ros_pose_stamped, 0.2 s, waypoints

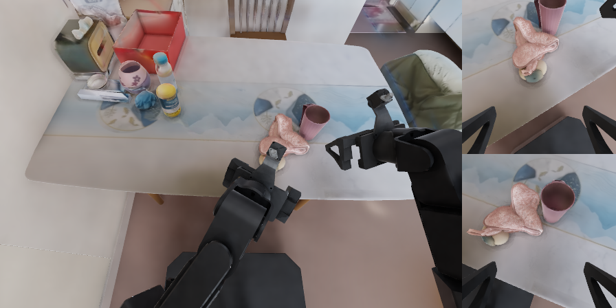R 483 -249 178, 61 22 -77, 34 -94 0, 99. L 401 -55 151, 64 -37 -67, -50 -86 0, 99. Base. Camera 218 24 573, 50 0 -86, 1 -100 1
right_pose: {position: {x: 0.4834, y: -0.2487, z: 0.1785}, orientation: {x: -0.925, y: -0.163, z: -0.338, w: 0.057}}
right_gripper: {position: 0.0991}
left_pose: {position: {x: 0.4008, y: -0.0553, z: 0.1505}, orientation: {x: 0.881, y: -0.239, z: 0.394, w: 0.105}}
left_gripper: {position: 0.0988}
base: {forward: 0.0000, left: 0.0000, turn_left: 0.000}

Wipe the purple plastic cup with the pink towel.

right_pose: {position: {x: 0.4837, y: -0.2487, z: 0.1787}, orientation: {x: -0.925, y: -0.162, z: -0.338, w: 0.057}}
right_gripper: {position: 0.0989}
left_pose: {position: {x: 0.4009, y: -0.0551, z: 0.1505}, orientation: {x: 0.881, y: -0.239, z: 0.395, w: 0.104}}
base: {forward: 0.0099, left: -0.0019, turn_left: 0.000}
